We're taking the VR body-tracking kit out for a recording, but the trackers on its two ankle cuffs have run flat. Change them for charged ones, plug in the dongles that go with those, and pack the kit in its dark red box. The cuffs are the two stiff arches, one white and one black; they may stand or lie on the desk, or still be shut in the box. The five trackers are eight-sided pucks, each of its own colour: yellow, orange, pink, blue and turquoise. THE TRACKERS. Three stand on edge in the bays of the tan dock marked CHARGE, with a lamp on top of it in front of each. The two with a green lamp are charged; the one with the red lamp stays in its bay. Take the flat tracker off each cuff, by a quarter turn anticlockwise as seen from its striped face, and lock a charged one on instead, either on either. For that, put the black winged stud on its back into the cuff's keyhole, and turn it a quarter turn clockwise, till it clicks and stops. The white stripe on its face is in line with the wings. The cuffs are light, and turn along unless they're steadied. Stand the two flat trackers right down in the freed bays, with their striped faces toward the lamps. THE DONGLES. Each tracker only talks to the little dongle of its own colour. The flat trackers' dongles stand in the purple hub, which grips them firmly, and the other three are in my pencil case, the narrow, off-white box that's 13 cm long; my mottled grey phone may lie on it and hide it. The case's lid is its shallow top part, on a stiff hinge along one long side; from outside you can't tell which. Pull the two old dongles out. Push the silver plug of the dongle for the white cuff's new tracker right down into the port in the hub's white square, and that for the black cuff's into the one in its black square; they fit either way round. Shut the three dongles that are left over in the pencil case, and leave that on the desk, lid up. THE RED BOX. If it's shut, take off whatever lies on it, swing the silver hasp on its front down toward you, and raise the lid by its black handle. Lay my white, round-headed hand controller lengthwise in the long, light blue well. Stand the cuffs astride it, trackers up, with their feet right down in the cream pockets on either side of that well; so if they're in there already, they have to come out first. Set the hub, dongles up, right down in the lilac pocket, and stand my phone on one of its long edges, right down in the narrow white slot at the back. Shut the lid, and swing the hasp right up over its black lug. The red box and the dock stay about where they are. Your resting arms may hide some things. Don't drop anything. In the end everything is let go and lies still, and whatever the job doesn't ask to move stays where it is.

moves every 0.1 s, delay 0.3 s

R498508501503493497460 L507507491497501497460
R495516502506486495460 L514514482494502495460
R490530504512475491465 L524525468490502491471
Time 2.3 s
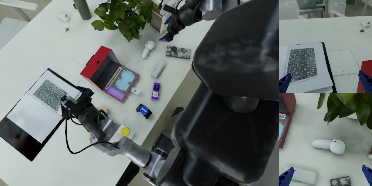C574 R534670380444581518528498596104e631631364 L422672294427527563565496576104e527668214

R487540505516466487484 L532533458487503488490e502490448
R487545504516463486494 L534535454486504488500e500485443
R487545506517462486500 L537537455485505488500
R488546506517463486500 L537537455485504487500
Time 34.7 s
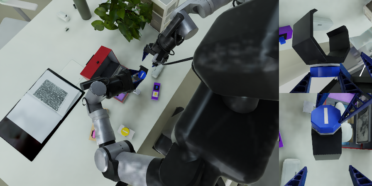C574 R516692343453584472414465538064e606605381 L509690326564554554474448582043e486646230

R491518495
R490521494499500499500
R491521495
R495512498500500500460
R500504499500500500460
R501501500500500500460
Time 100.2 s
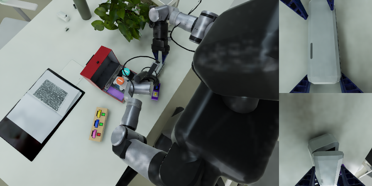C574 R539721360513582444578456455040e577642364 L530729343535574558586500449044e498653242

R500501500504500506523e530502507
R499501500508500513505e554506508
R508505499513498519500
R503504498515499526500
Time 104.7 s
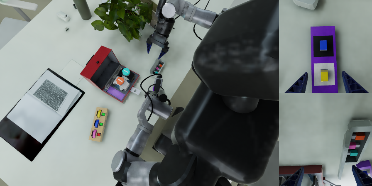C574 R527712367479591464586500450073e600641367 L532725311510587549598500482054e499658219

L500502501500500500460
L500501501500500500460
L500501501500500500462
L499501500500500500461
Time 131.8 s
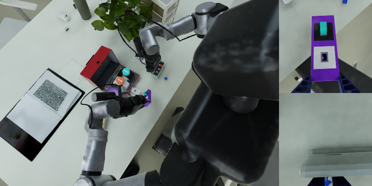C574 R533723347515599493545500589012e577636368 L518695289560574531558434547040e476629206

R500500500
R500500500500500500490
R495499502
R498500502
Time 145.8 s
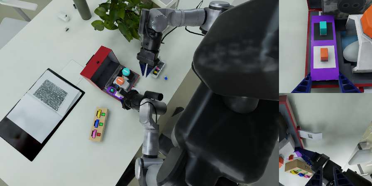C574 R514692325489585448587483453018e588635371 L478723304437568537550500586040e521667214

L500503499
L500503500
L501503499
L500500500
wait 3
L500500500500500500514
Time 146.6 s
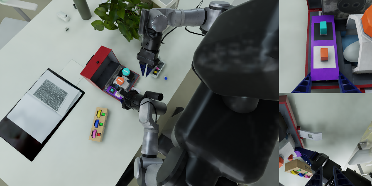C574 R514692325489585448587483453018e588635371 L478723304436568537550500586040e520667215

L500500500500500500509
L500500500500500500507
hold
hold
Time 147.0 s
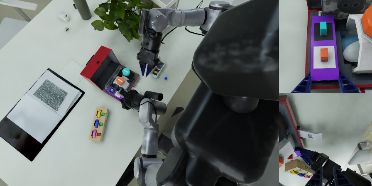C574 R514692325489585448587483453018e588635371 L478723304436568537550500586049e520667215

hold
R507505502504494501512 L506494496
R514511504508489502512 L512488493
R527522508515481502507 L513488493
R536530510521473503500 L511490494
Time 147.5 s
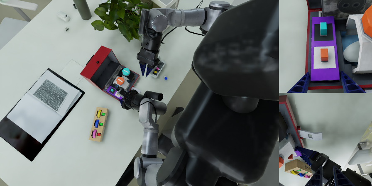C574 R514693325489585449588484454020e588635371 L478722304436568537550500586049e520667214

R541532509522470504500 L505495496
R542532509522470504500 L502499498
R543533509523470503500 Le492498500
R543532508522469503500 Le491498500
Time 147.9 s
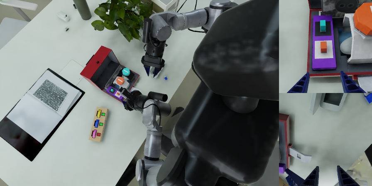C574 R527704330497596473599499487029e591634372 L483718302437568537550500586049e521667212

R539528506519473502500
R536525505517477502500
R526518502511484501500e514509494
R519512500506490499500e511508494
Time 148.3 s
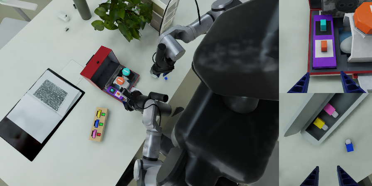C574 R542717336495600505595503530029e596635372 L483718302436568537551500586049e520667212

R507505500503495500500
R504502498
hold
hold
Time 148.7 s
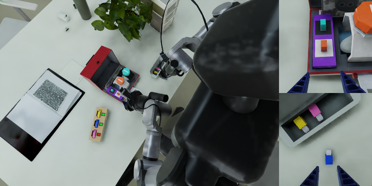C574 R549722337492598515589500545029e600637370 L483718302436568537550500586049e520667212

hold
R500508500
R499515501
R500517502
R500515503
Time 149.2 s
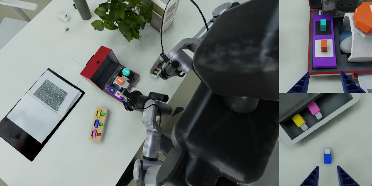C574 R549724337491598516589500546029e601638370 L483718302436568537550500586049e520667212

R501509502500500500471
R501503501500500500471
R501501500500500500485
R500501501500500500489
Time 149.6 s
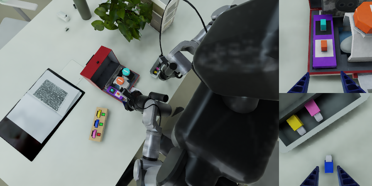C574 R549729337491598516589500546022e601640369 L483718302436568537550500586049e520667212

R501501501500500500489
R501501501500500499489
R500494501
R500487501
R493475513501492501490
R490467524501483501490
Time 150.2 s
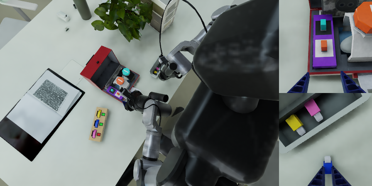C574 R549729337492599515588500547012e601639369 L483718302436568537550500586049e520667212

R483468540500473502490
R479473549500466501490
R481494547502473501490
R485513535501481501490
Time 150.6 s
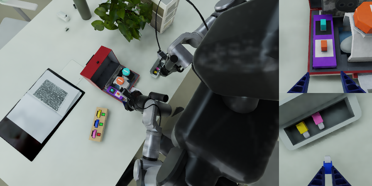C574 R548719343490599513577500563012e601631374 L483718302436568537550500586049e520667212

R497519518500491499490e502507497
R499516509e502511496
R500509500
R500502501
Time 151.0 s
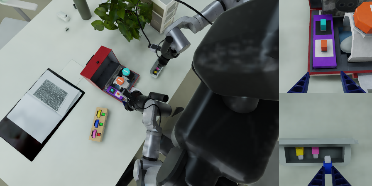C574 R541719359485599509548500588012e602621378 L483718302436568537550500586049e520667212

hold
hold
R501503500499501499490
R503505499499503498490
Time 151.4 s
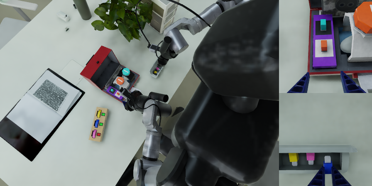C574 R541722359485599508549500587012e602624377 L483718302436568537550500586049e520667212

R502507499
R501508499
R501508500
R500508500
R500507500
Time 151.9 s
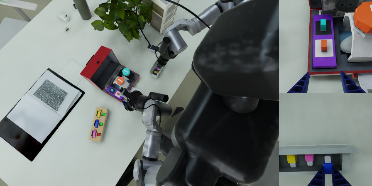C574 R542724359487599508551500586012e601625377 L483718302436568537550500586049e520667212

R501507499
R501506500
R501505500
R500502500
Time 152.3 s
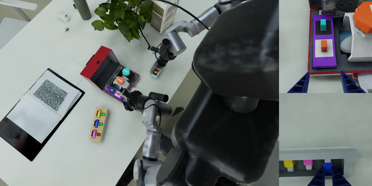C574 R542727359487599508551500586012e601626376 L483718302436568537550500586049e520667212

hold
R500500500
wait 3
R500500500500500500514
R500500500500500500507
hold
hold
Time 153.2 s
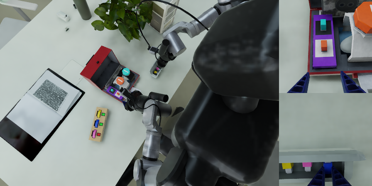C574 R542728359487599508551500586014e601627376 L483718302436568537550500586049e520667212

hold
hold
R500490500
R500480500
